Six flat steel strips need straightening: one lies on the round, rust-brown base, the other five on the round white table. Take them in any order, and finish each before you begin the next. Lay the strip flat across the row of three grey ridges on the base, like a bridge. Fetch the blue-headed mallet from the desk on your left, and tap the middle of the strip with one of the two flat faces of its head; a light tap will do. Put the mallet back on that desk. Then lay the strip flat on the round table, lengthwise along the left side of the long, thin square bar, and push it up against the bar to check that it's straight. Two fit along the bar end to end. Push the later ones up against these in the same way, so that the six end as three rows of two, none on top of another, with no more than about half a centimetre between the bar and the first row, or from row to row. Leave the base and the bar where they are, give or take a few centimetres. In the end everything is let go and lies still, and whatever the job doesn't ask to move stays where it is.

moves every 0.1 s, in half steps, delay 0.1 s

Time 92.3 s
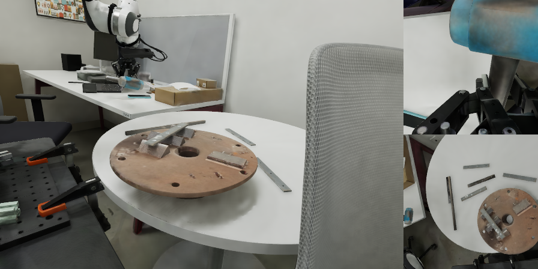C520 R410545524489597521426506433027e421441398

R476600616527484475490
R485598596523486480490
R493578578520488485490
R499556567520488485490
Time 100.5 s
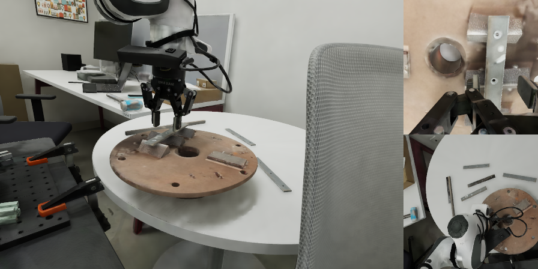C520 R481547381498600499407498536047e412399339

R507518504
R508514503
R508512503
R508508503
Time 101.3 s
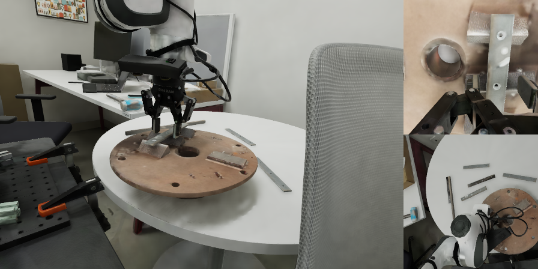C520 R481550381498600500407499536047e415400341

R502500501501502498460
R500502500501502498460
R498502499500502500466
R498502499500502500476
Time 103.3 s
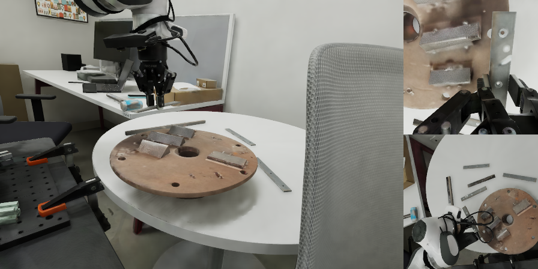C520 R468539405509599495414510550024e405398342

R422526683489536490490
R427528687487538489490
R430534685487538489490
R431538683484536491490
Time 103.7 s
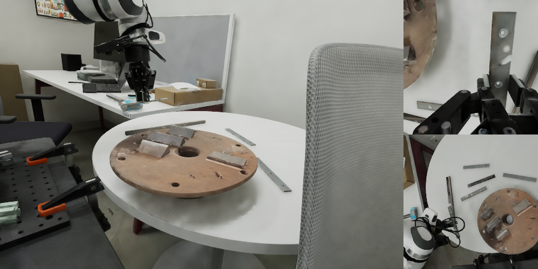C520 R456542428514598490424517562024e411401352

R443562658486532491490
R456586633487526494490
R479604590489518494490
R499612554491512497490
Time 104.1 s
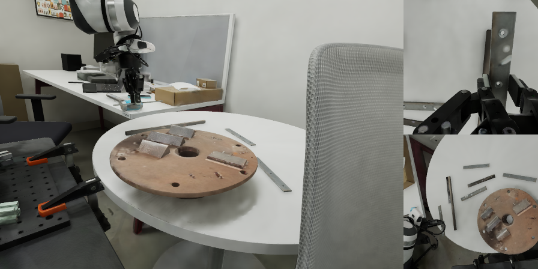C520 R443552453516597483436523573024e421413371

R511594529491508497490
R515572520493504496490
R513544519
R509524518
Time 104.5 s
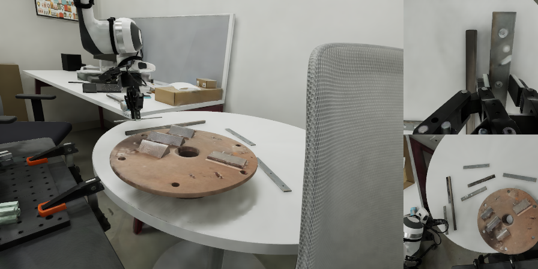C520 R442567456515597479439526575024e426423382

R507510517
R506502515
R506496513
R507494511
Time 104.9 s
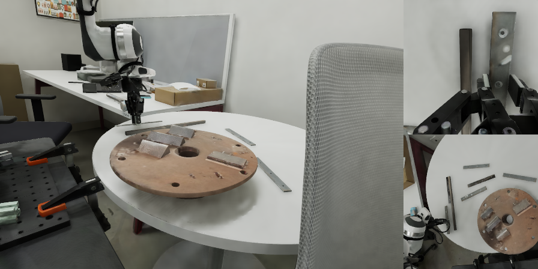C520 R442571456516596479440526575024e427426384

R507492511
R507492511
R506492508
R503494503
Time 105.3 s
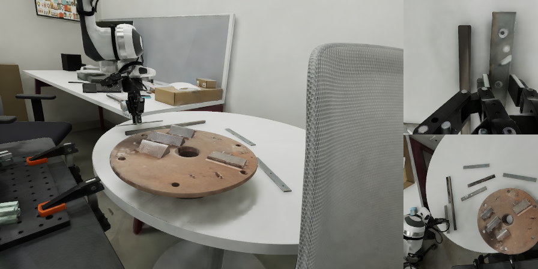C520 R443571458517596479440527575024e427426385

R503496499
R502498494
R501498496
hold
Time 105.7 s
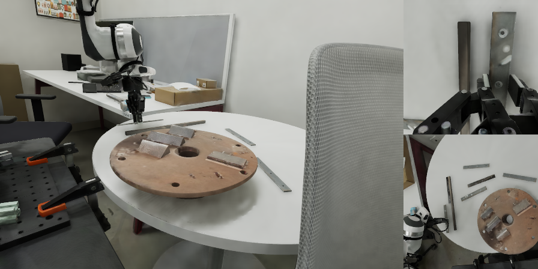C520 R443570458518596479440528575024e426426385

hold
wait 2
R498510499
R497520501
R497522501
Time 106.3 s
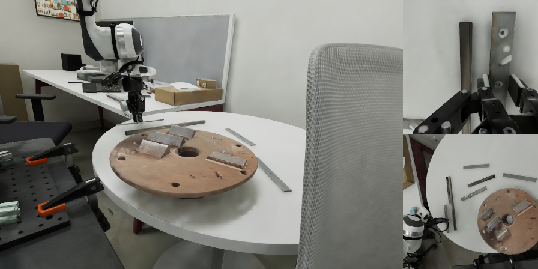C520 R443570458518596478440528575024e426426385

R499522504
R501516504502500501536
R500508506502500501536
R502504507504500501536
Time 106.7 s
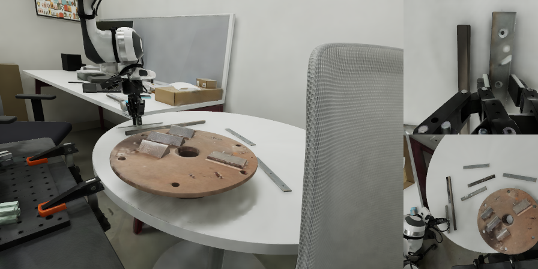C520 R443573457517596477440529574024e426428386

R500502506504500501528
R499504504502500501518
R499504502502500501510
R499504502
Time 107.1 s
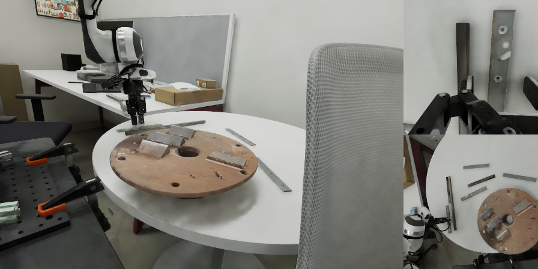C520 R443573458517596477440529575060e427428387

R499504502
R500504500
hold
hold
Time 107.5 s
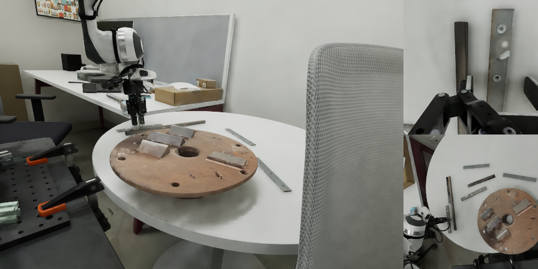C520 R443573458517596478440528575060e427428387

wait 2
R503504499
R507508498
R513508492
R517506487
R521506482
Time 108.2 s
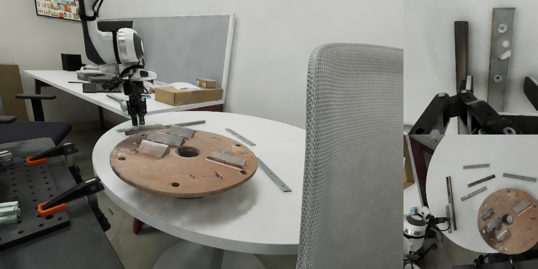C520 R444574458517596478440528575061e427428387

R523506474
R525506470
R525506464
R526506460
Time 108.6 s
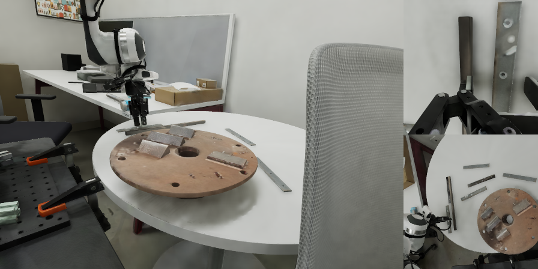C520 R446574458517596479441528576061e427428386

R527506458
R524506460
R522504459497494501500
R520504458497494501500
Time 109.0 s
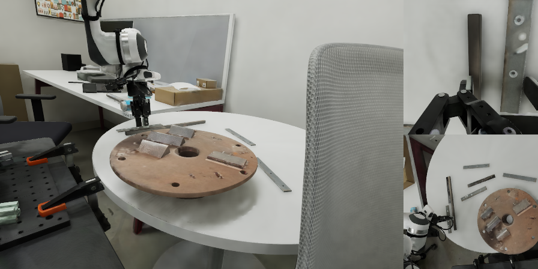C520 R448574456517596479442527576061e428427385

R520504458497494501500
R520502458497494501500
R517502461496494501500
R514502465496494501500
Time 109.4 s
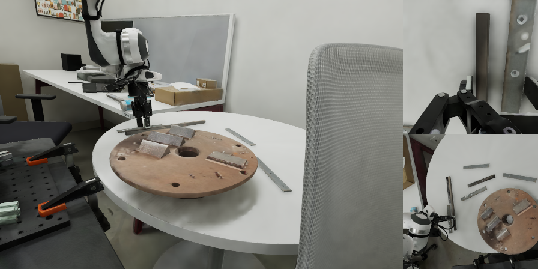C520 R450574454517596480441527576061e428427385

R511502468496496501500
R510502470496496501500
R509502472496496501500
R509502472496496501500
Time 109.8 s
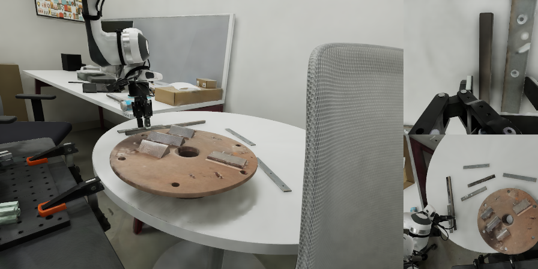C520 R450574453517596480441527576061e428426384

R509502473
R505504478
R501504484
R500504487
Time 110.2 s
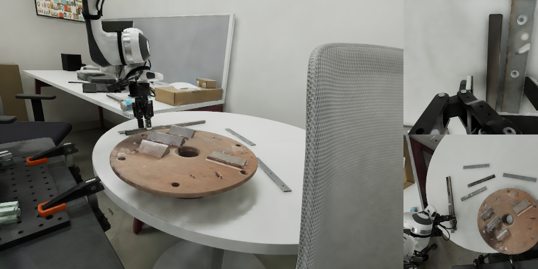C520 R451574451517596479440527576061e429426383

R500504487
R499504489
R499504489
R499504489
R499504491
R499504491
R498504493
R498504493
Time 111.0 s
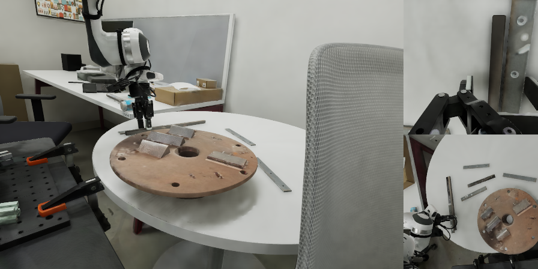C520 R452574450518596479440528575061e429426383

R498504493
R497504495
R497504495
R497504495
R497504495
R497504495
R497504495
R497504495
R501504492
R501504490
R501504490
R501504492
R500504494
R499504496
R499504496
R499504496
R499504496
R499504496
R499504496
R499504496
R499504496
R499504496
R499504496
R499494497
R496484501
R496460501
R496436501
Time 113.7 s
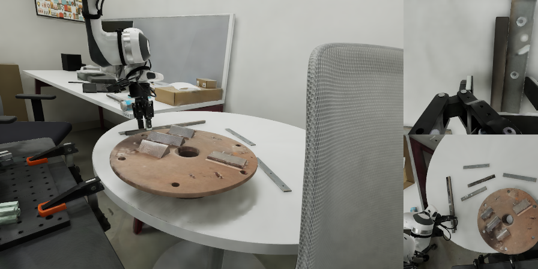C520 R452574450517596478440528575061e429425382

R502390501500504500500
R506348502502506501500
R527338490506520500481
R544346475509532499481
